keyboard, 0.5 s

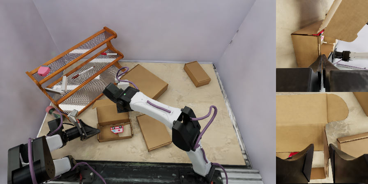R -62 745 404, -3 84 54, 99 -5 14, 33. L -213 798 297, 80 29 53, 31 -95 4, 0. Camera 856, 0 83 56, 100 0 0

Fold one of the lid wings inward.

R> a1 f5 w2 e1 l3 x20
